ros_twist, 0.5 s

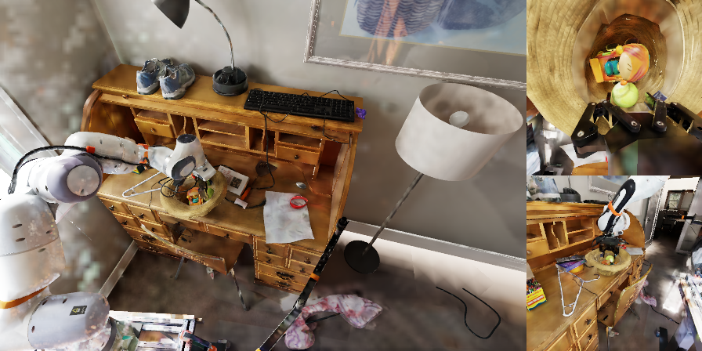R 617 -203 77, 1 -7 -100, 100 10 1, 73. Camera -104 -503 1028, 66 3 -75, 5 -100 0

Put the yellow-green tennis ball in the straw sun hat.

twist: {linear: {x: -0.002, y: 0.001, z: 0.081}, angular: {x: 0.00, y: 0.00, z: 0.00}}
gripper: {position: 0.074}
